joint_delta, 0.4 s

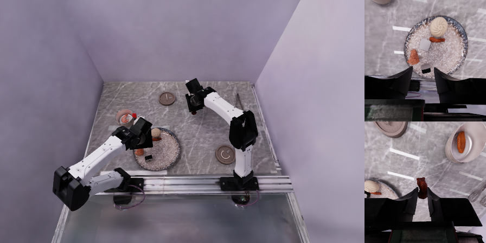R joints 32 114 99 -45 8 13, 409 -69 128, 48 14 -86, 28 -96 1, 26. L joints -35 61 48 -56 -16 -39, 183 203 122, 45 1 -89, 10 -99 4, 62. Camera -177 20 954, 52 -2 -86, -1 -100 2

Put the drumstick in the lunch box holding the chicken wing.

R439553599482500494493 L413494480451430358501
